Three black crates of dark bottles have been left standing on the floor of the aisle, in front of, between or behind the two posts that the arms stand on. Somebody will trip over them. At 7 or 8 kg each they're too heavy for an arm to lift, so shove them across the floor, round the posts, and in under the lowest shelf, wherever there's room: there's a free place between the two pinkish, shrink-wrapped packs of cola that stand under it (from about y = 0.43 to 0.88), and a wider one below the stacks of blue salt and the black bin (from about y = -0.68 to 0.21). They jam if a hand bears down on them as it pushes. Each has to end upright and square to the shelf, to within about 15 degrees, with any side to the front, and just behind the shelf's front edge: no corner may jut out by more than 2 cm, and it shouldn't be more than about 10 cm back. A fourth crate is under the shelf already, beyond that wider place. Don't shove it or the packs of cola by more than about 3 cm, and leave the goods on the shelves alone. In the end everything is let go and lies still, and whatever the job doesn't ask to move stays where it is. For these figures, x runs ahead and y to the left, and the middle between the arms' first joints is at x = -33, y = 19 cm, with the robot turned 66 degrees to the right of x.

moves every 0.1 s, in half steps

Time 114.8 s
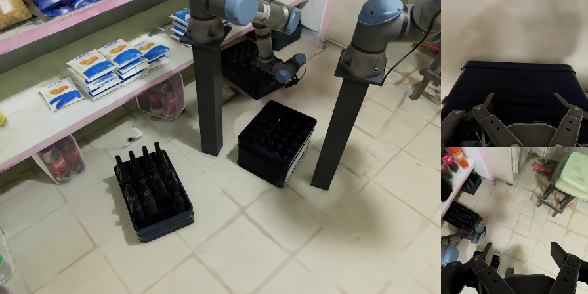C549 R671591593517590540593499463088 L575849688466584541423500437088

L493490517
L491488521502496500500
L488488522
L486486526
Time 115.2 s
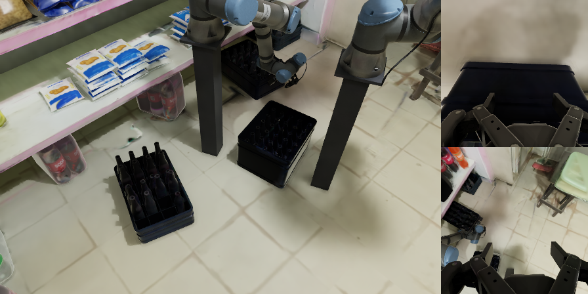C549 R671591593517590540593499463088 L575849687466584541423499436088

L500500500500500500500
L500500500
L514506486
L509504491
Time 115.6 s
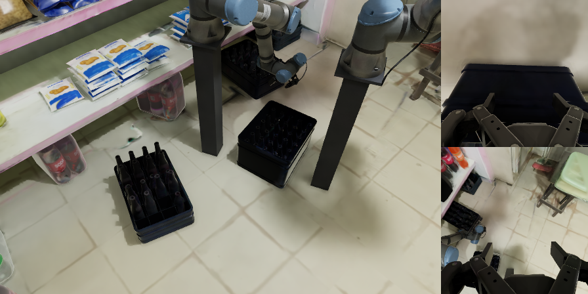C549 R671591593517590540593499463088 L575849686466584541423499436088

L503504494
L495498505
L492494511502498500500
L490492515
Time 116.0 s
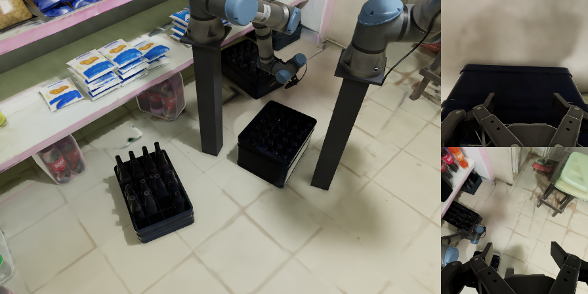C549 R671591593517590540593499463088 L575849686465584541423499436088

L491488519
L491488519
L491488519
L489486521502496500500
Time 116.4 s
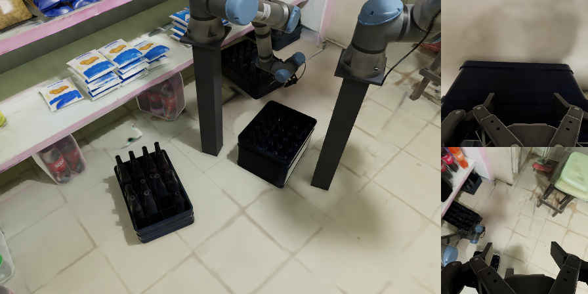C549 R671591593517590540593499463088 L574848688466585541423499436088

L486484524
L486484524504494501500
L500500500500500500500
L500500500
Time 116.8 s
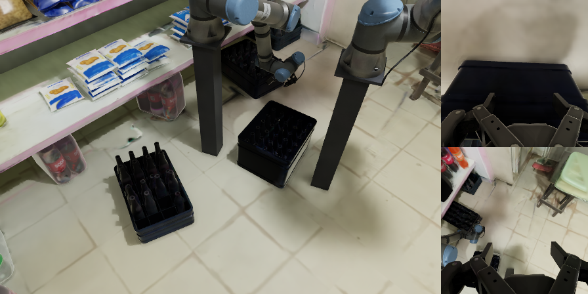C549 R671591593517590540593499463088 L573848688465585540424499436088

L514508488
L509506491
L503504492
L495498505
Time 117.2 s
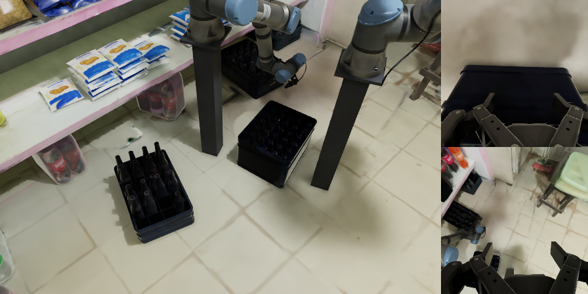C549 R671591593517590540593499463088 L574849687465585541423499436088

L492494511502498500500
L490492515
L491488517
L491488519
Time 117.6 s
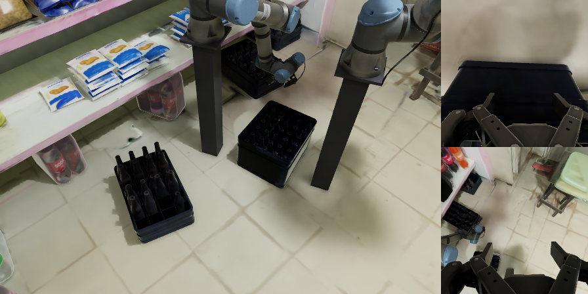C549 R671591593517590540593499463088 L573848688465584541423499436088

L491488519502498500500
L488486522
L486484526
L486484526
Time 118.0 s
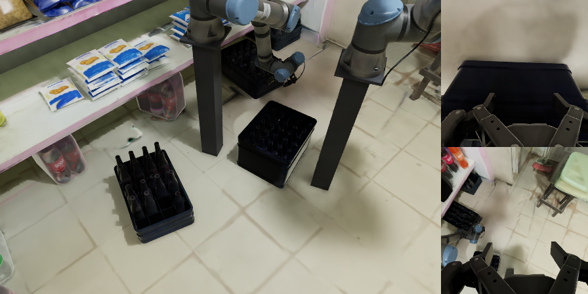C549 R671591593517590540593499463088 L572848688465584540423499436088

L483484530502496500500
L500500500500500500500
L500500500
L515508480
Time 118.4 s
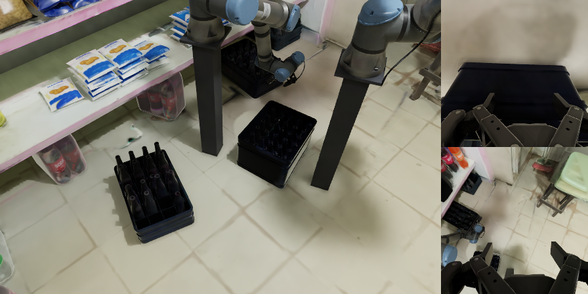C549 R671591593517590540593499463088 L572848688465585540424499435088

L508504487
L503504494
hold
L509506505
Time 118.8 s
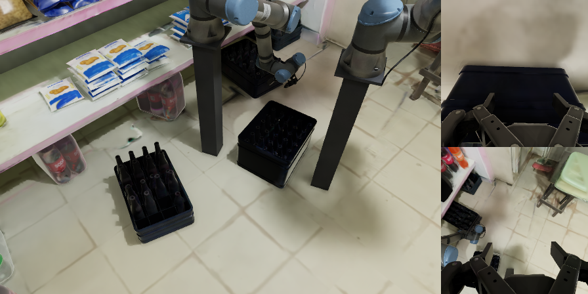C549 R671591593517590540593499463088 L573848687465584540423499436088

L517514511502500498500
L521516511
L506508511
L496498512502498500500
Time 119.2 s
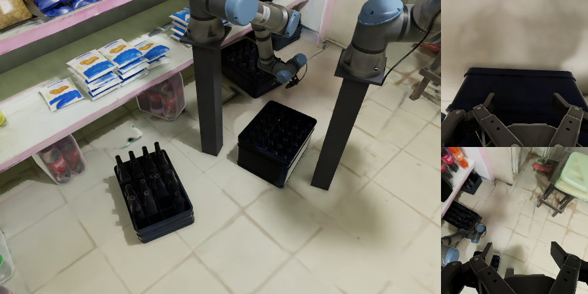C549 R671591593517590540593499463088 L576850689465584541423500436088

L488492514
L490490515
L489490517
L491488519500498500500
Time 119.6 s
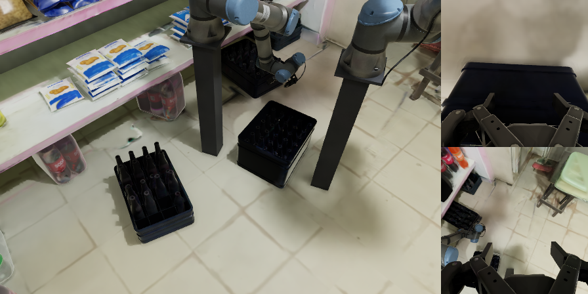C549 R671591593517590540593499463088 L573849691465584542424500435088

L491488519
L491488519
L491488519
L488486522502496500500
